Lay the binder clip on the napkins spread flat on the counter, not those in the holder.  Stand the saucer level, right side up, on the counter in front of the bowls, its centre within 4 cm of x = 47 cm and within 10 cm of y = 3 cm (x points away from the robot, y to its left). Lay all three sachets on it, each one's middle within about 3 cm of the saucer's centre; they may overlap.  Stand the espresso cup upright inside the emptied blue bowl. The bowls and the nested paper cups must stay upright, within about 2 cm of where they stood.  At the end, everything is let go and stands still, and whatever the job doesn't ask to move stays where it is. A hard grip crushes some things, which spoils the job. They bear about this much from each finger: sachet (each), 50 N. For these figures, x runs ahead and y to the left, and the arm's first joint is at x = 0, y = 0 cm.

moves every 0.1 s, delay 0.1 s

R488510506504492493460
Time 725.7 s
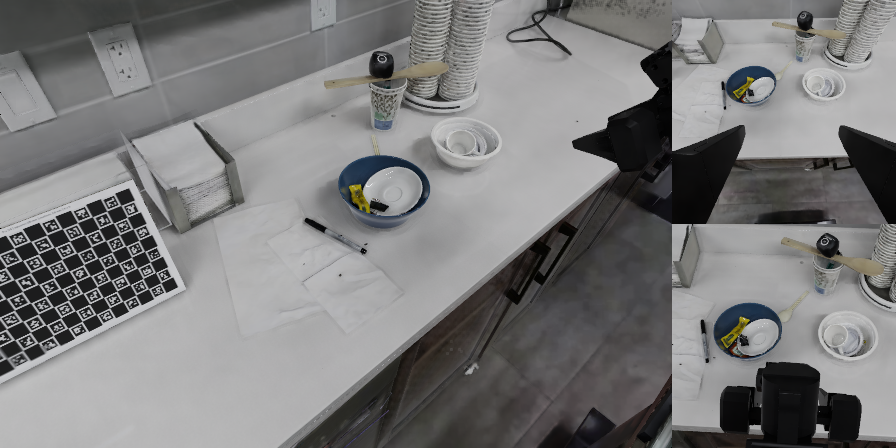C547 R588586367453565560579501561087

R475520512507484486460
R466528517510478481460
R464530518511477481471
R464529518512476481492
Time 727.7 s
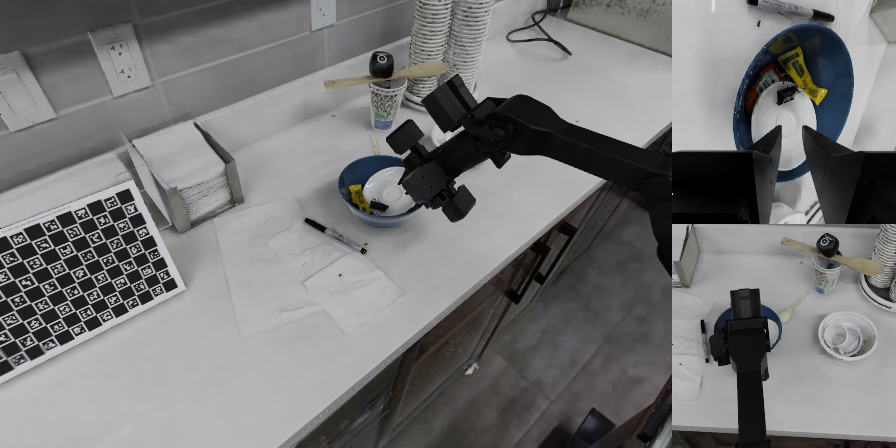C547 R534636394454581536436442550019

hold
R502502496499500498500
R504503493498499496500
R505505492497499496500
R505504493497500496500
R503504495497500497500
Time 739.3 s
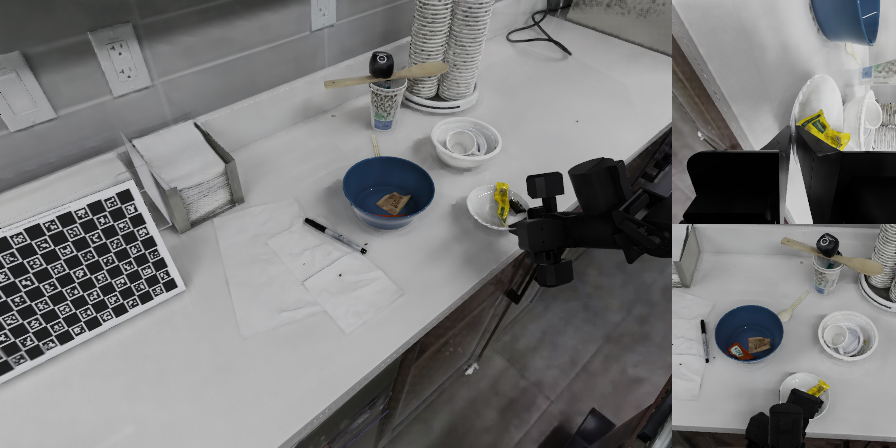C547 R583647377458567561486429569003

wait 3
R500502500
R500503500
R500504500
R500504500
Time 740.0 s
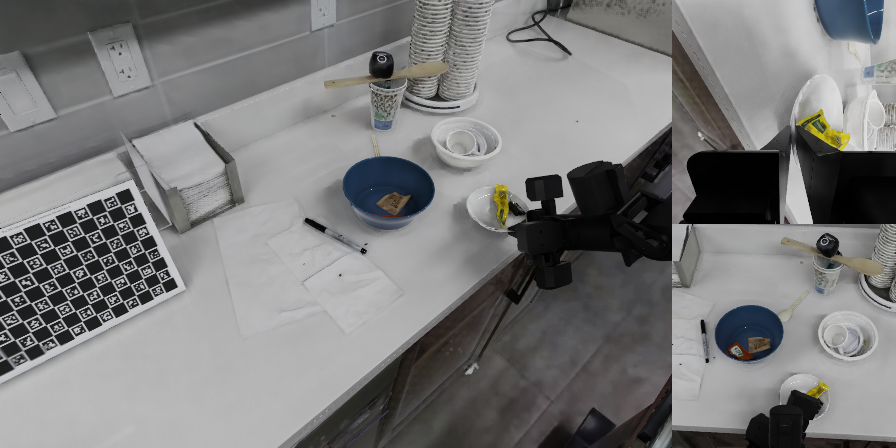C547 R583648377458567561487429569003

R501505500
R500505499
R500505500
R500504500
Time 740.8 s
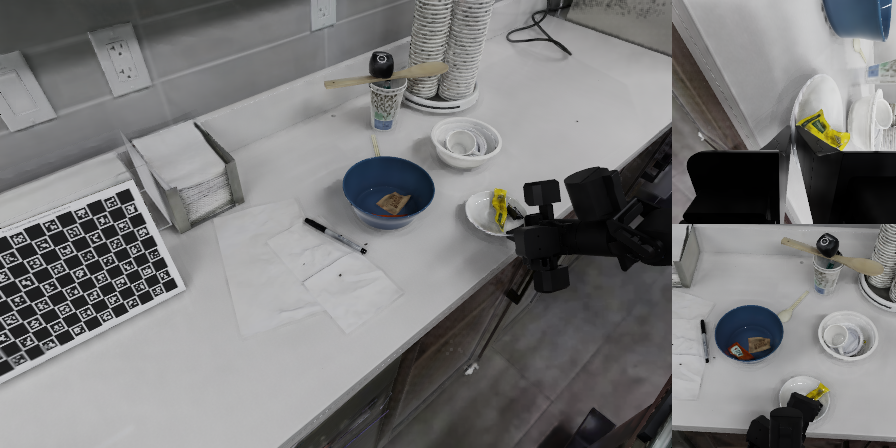C547 R583651377458567561487429569003

R500504500
R500504499
R500504499
R500504499
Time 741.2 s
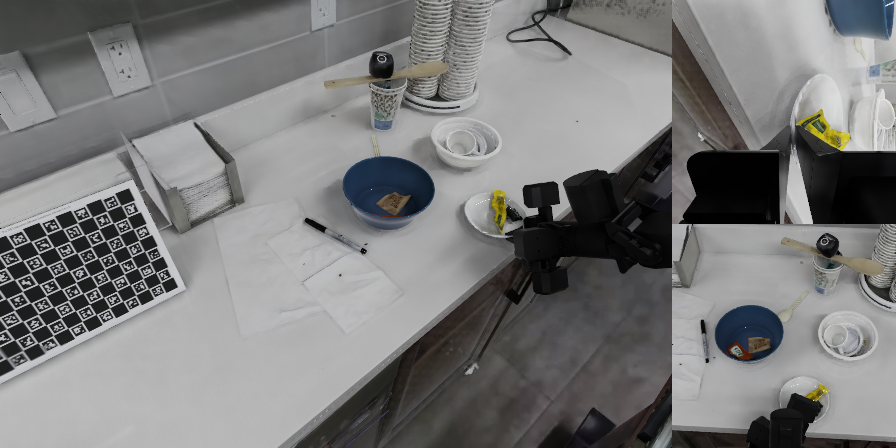C547 R583652378458567562487428569003

R500500500
hold
hold
hold
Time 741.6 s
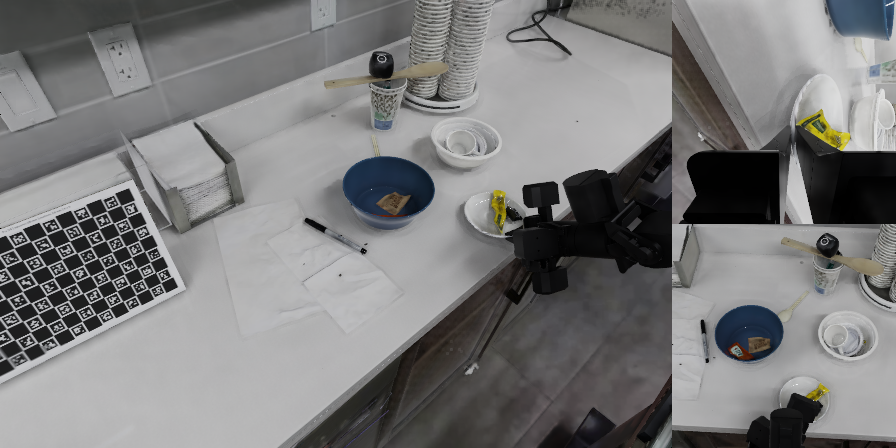C547 R583652378458567561487429569003

hold
R500501500500500500514
R500501500500500500513
R500501499500500500512
hold
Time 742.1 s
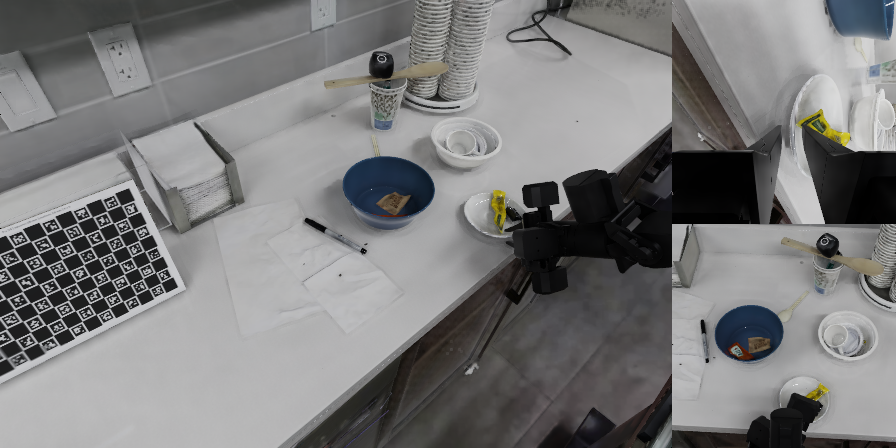C547 R583652378458567561487429569017

hold
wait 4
R504494495
R509487490
R514473501
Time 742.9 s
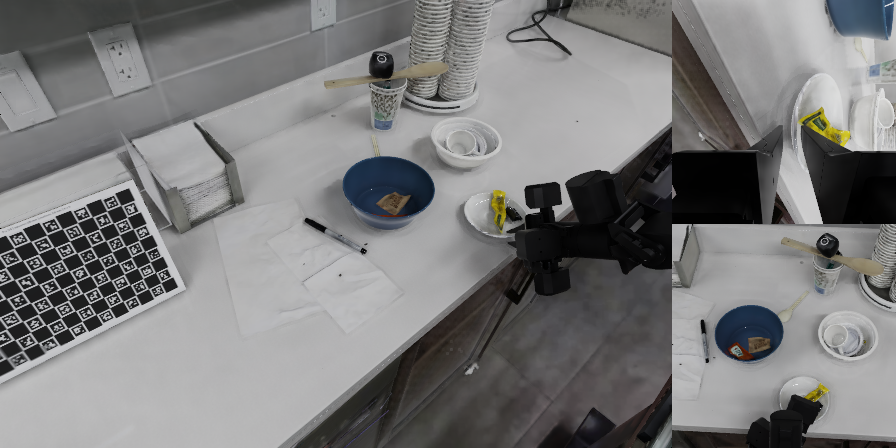C547 R584651376458567561487429569016

R518463514
R518461521
R517465520
R509480512
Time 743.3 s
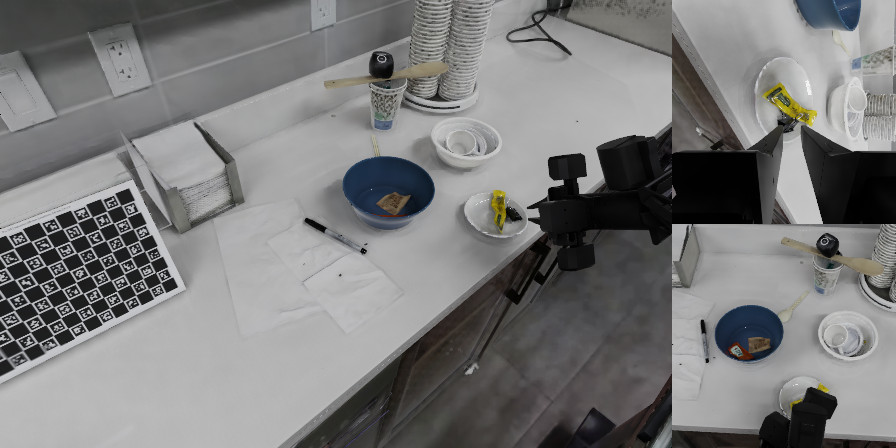C547 R591638382458567561488429569016

R502492504
hold
hold
hold
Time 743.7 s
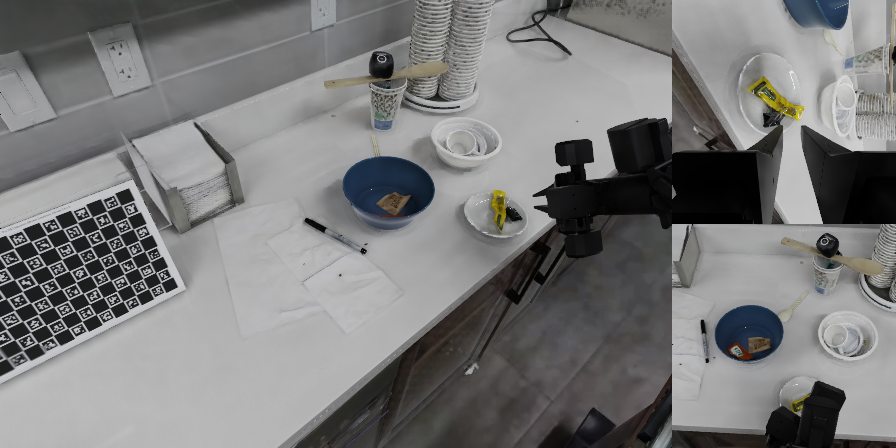C547 R592635383458567561487429569016

R498504505490502494522
R497508509480503488522
R496511510473504484511
R496513510472504484500
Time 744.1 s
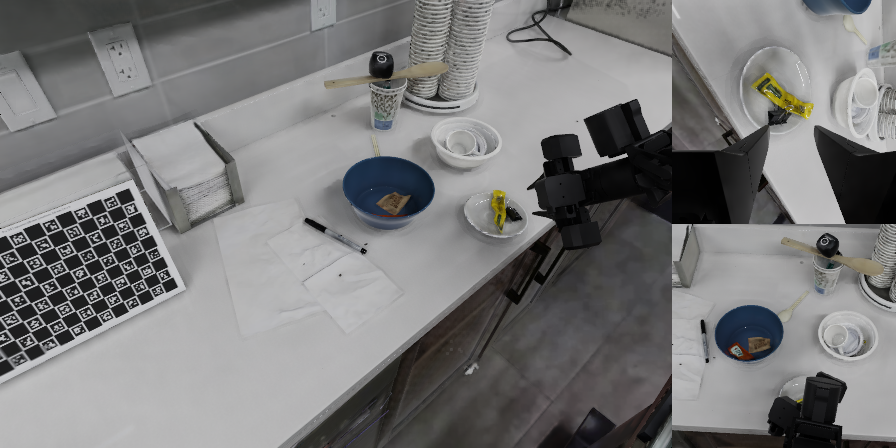C547 R591637386468581549482444581040

R496512510471505483500
R495513510471505483500
R496510509481504489500
R497509508490503495500
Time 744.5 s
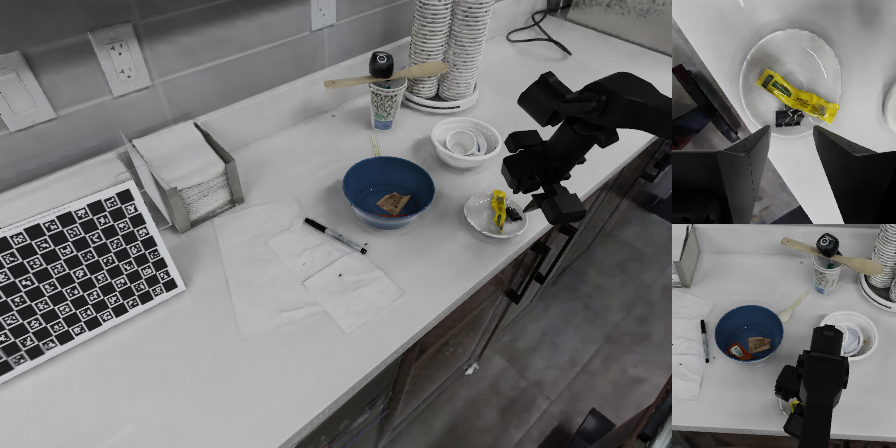C547 R590642389491598515479483596039

R498505505497502499500
R498501501
hold
hold
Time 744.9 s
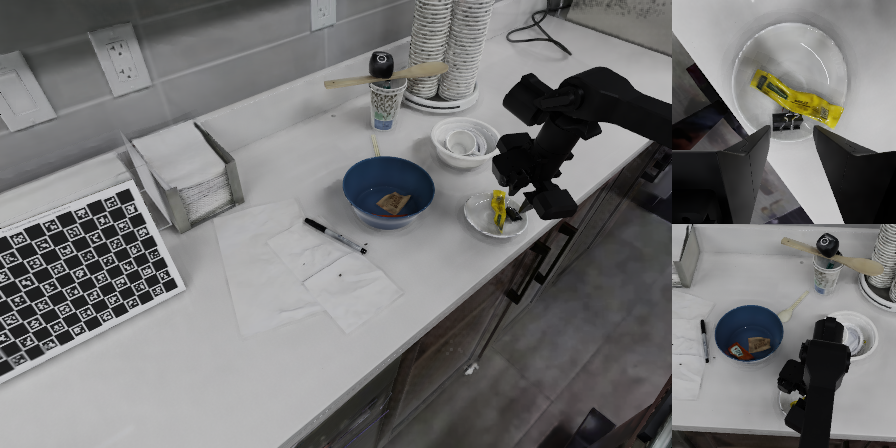C547 R589644391494599510481489598039

hold
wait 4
R501502500498500499500
R502504500497500498500
R502504501497501498500
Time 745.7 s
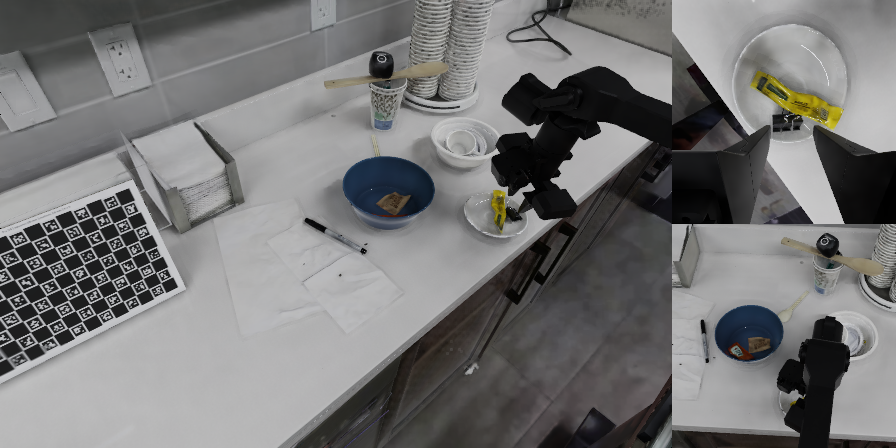C547 R589644391495599509481490598039

R502504500497501498500
R503503500497501498500
R503504500496501498500
R502503501497501499500
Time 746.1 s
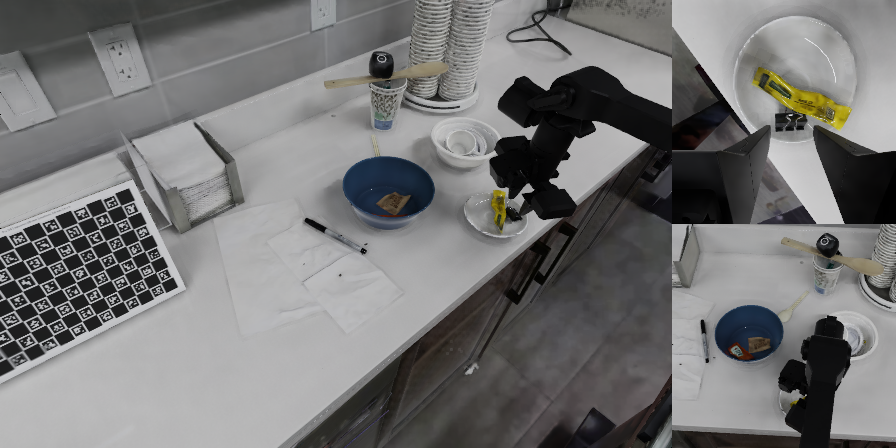C547 R590645391498600505482495598039

R501503501
R501504501499500499500
R501505500
R501504500
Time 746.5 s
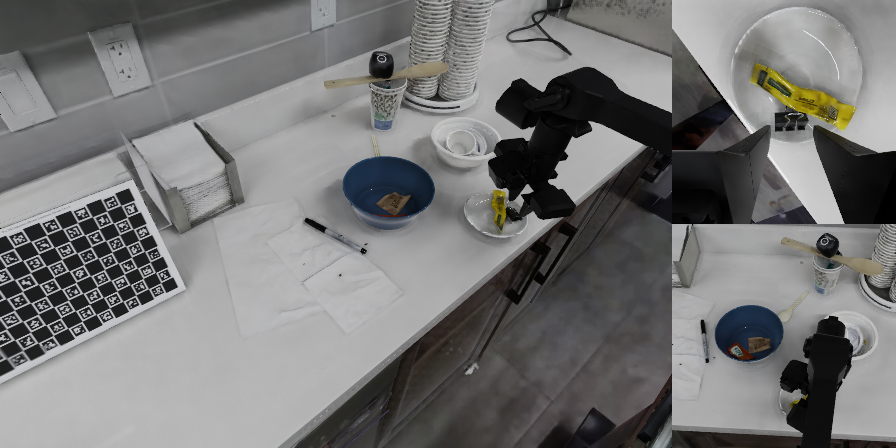C547 R590647391499600502483498598039

R501504500499501500500
R501504500
R500503501
R500505500
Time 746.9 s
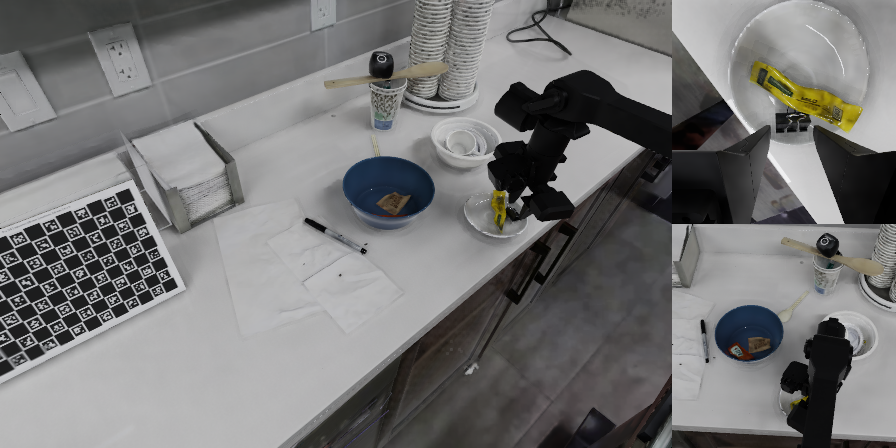C547 R591648391500600501483499599039

R500504500
R500504500
R499503500
R498503500
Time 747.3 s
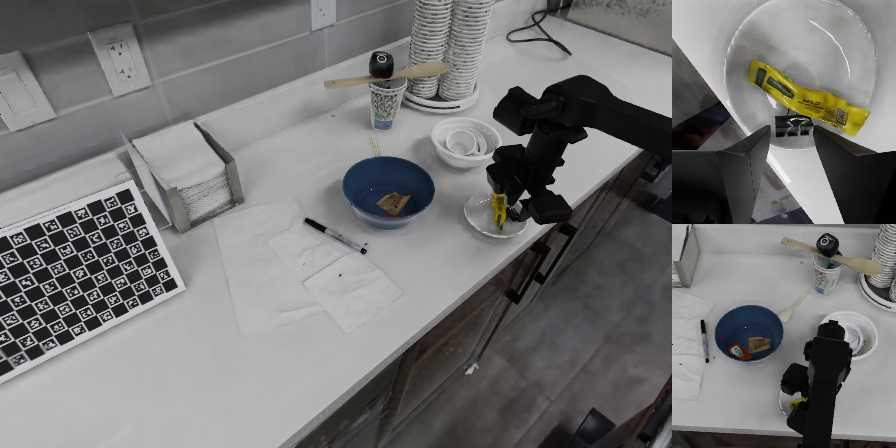C547 R591650391500600501483499599039

R497503500
R498502500
R499503500
R500504500
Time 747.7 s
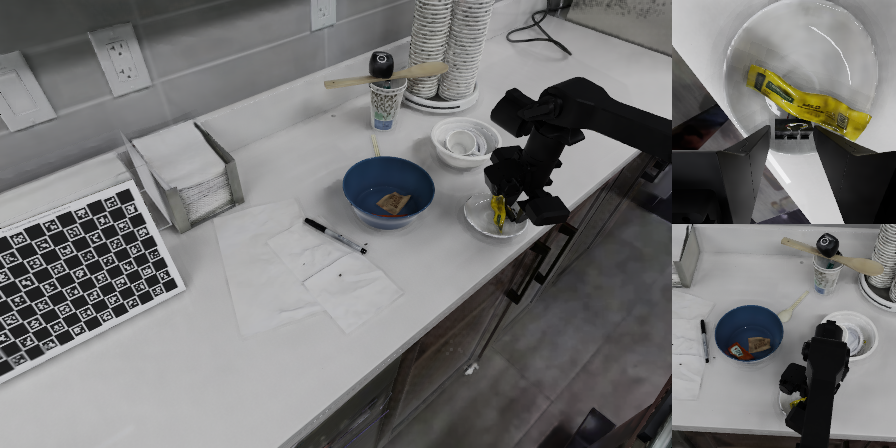C547 R590651391499600501483499599039

R500504500
R500504500
R500500500
R500500500
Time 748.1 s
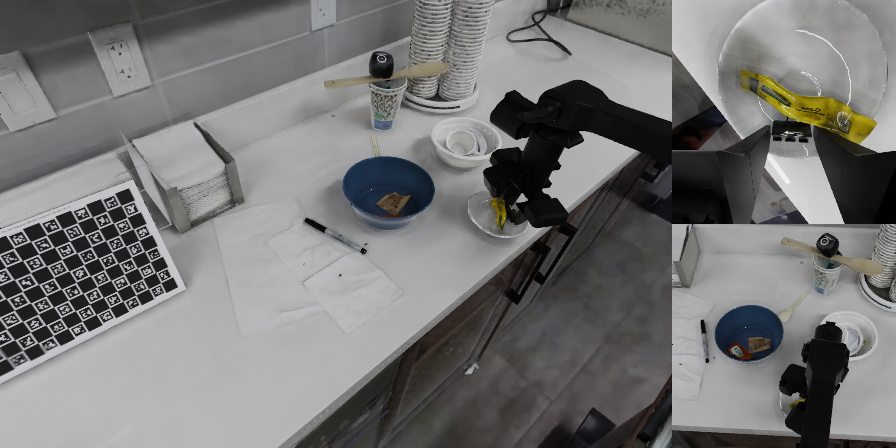C547 R590652391499600502483498599039

hold
hold
hold
R500500500500500500494
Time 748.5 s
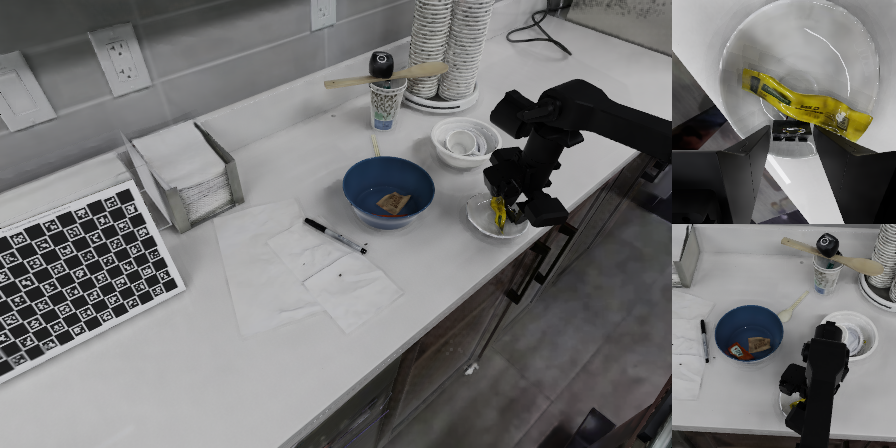C547 R590651391499600502483498599039

R500500500500500500494
R500500500500500500488
R500500500500500500488
R500499500500500500488
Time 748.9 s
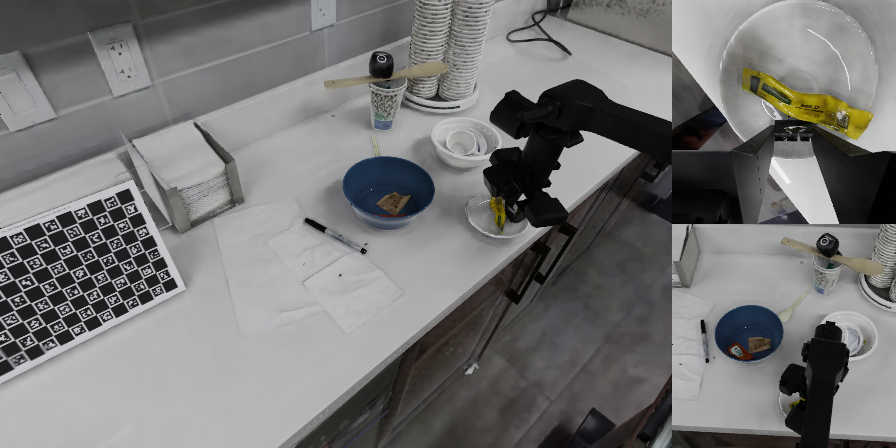C547 R590652391499600502483498599030

R500500500500500500488
R500500500500500500494
R500492500503500502494
R500485500505500503494
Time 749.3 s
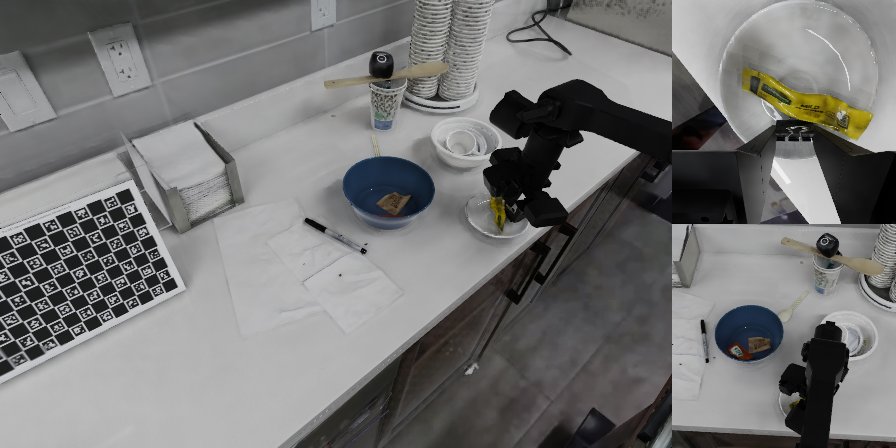C547 R590651390499600502483498599028

R500481500506500504504
R500480500506500504500
R500488500504500502500
R500495501
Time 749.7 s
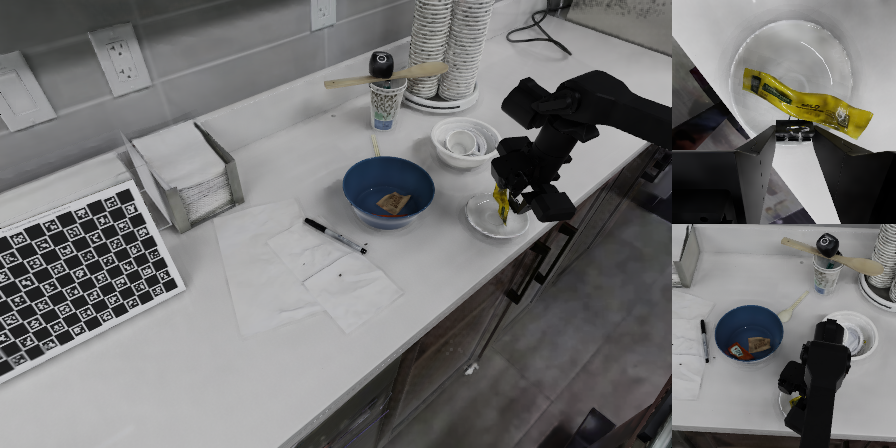C547 R589645391494599509483490598029

hold
hold
hold
hold
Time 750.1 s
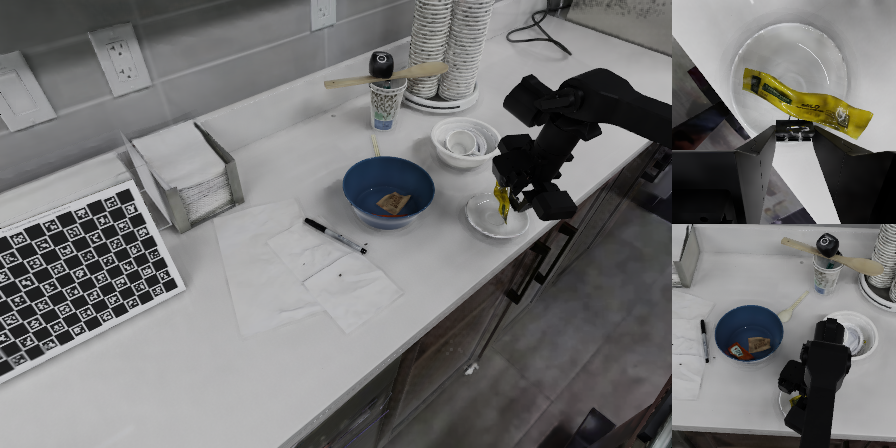C547 R589644391494599510483489598029

R500501500501494497500
R498504501502488495500
R497505501502485493500
R497505502501485493500
R497505501500485493500
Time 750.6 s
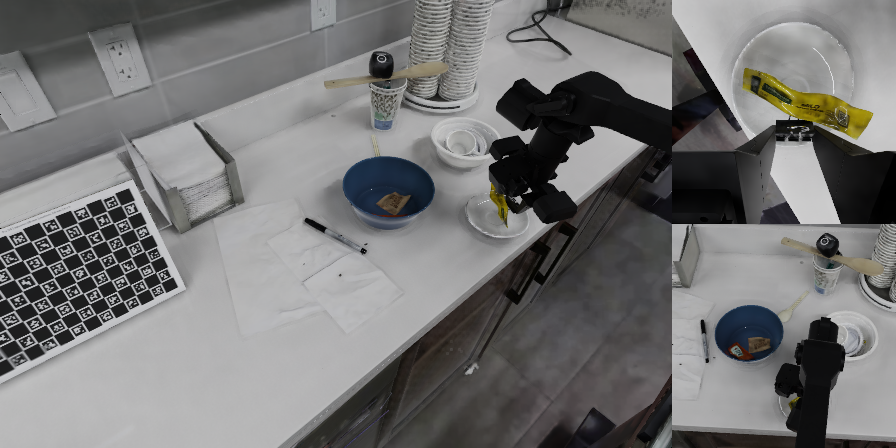C547 R589646391499599511468489594029

R498504501500485493500
R498505501499485493500
R498505501498485494500
R497505501498486493500
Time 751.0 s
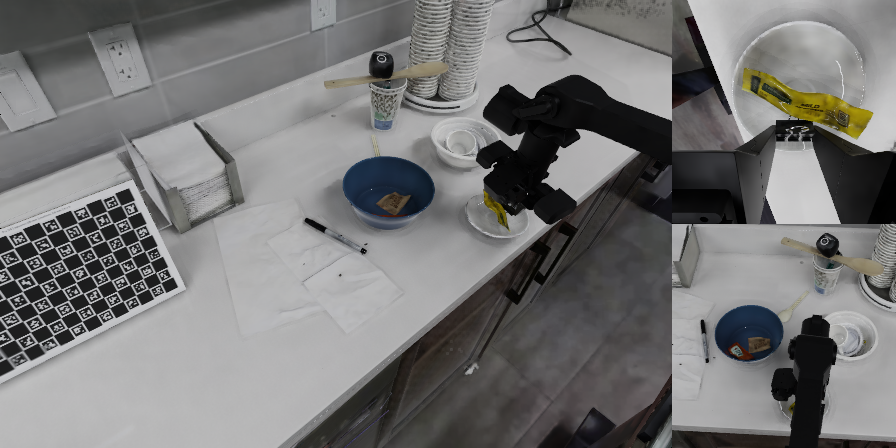C547 R588648392505599510448494586029

R497505501499486491500
R500504500503492488500
R502502500507497487500
R506499501508500487500
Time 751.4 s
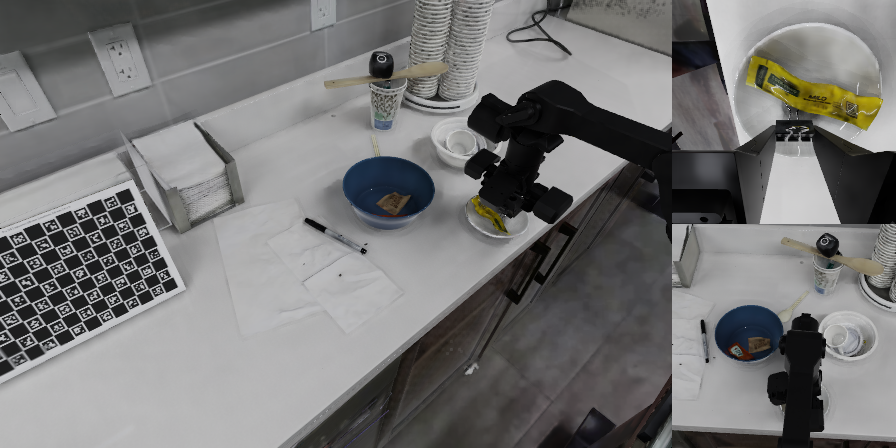C547 R587649392517598513435501576029

R508497502508500488500
R510497503506500492500
R509499502503500495500
R506499502
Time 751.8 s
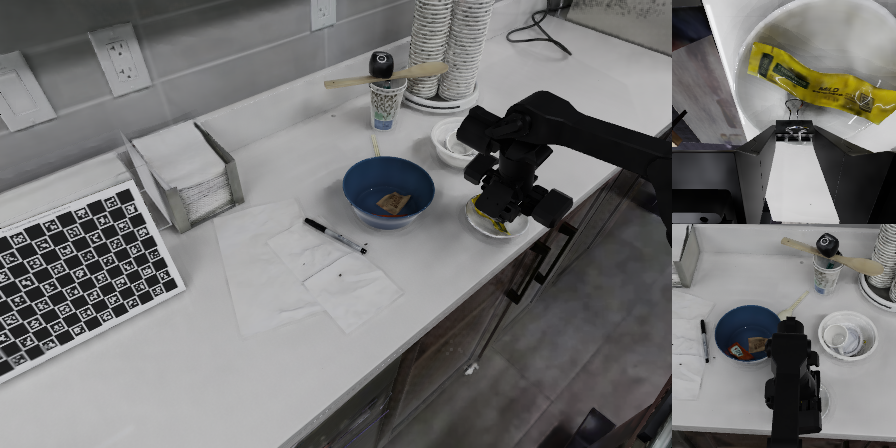C547 R590649393530593522436503576029

R505495501500500500500
R506491501500500502500
R507484502497500506500
R506480502495500509500
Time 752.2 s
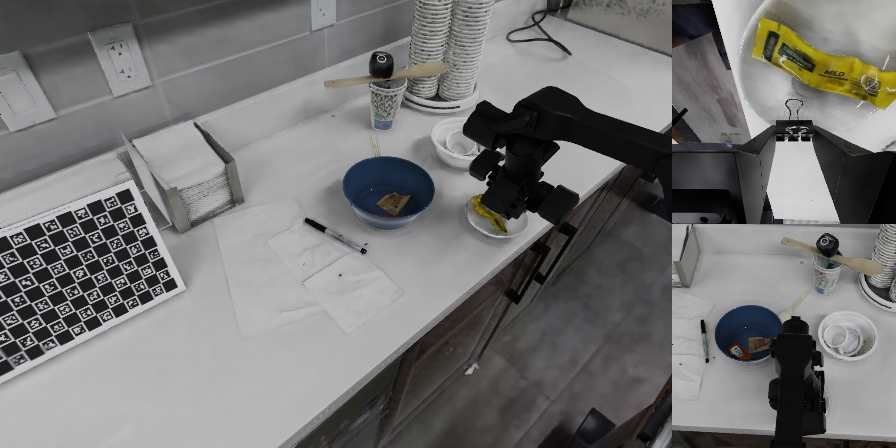C547 R592646394529593522436502577029

R502486502497500507500
R500496500
hold
hold
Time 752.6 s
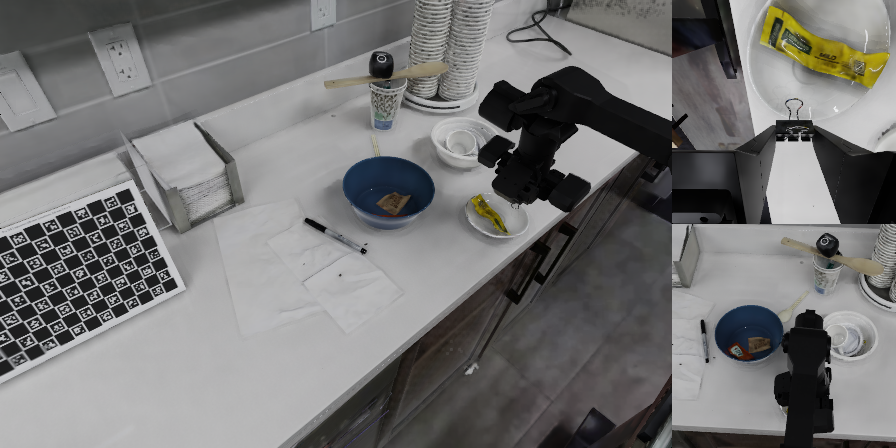C547 R593642394522596518436501577029

hold
hold
R489491495504500509500
R478482491508500518500
R466478484506498522500
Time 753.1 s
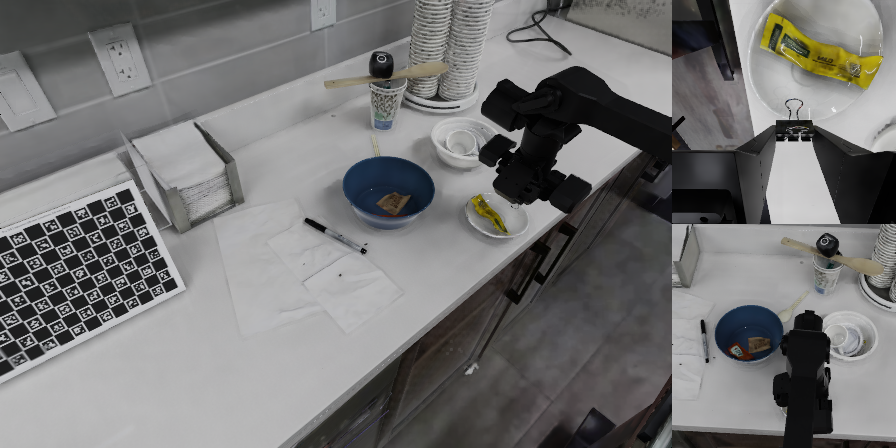C547 R591640393516596521436494577029

R460479481502497522500
R452486477502495517500
R448494474503494512500
R445498472504493509500
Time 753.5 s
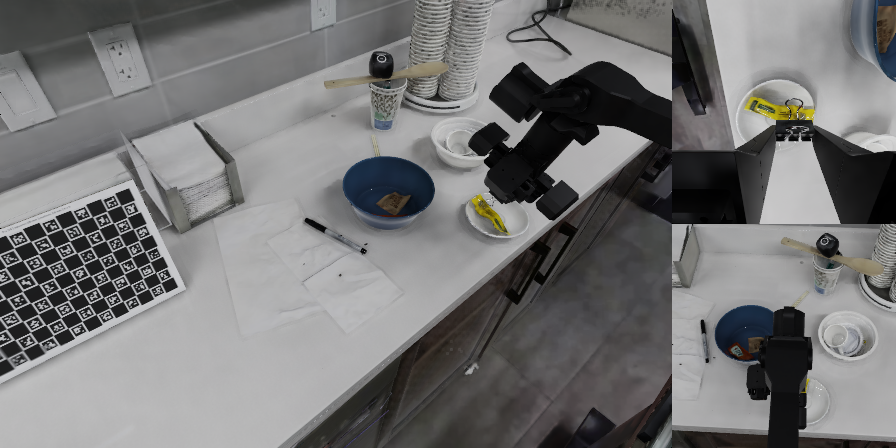C547 R574633384489596526437473573029

R444499472504492509500
R445499472503492509500
R444499472502492509500
R444499471501492510500
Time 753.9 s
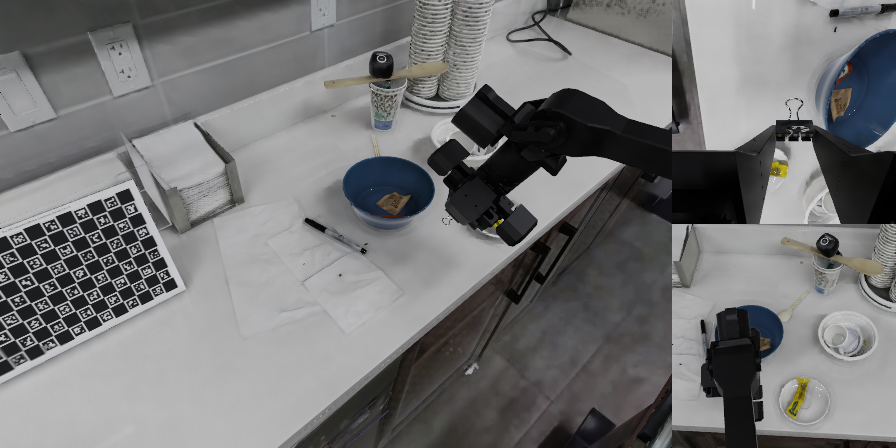C547 R552633373474592529434462564029

R444499472500491511500
R444500472499491511500
R444499472498491510500
R452508475498494507500
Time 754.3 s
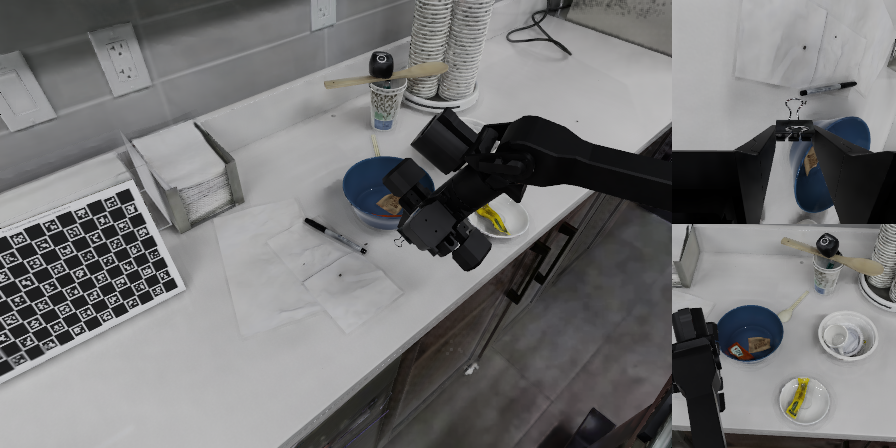C547 R530634361458588524433452557029

R460516478498495505500
R470523485499498503500
R477525490
R481526490500500500500
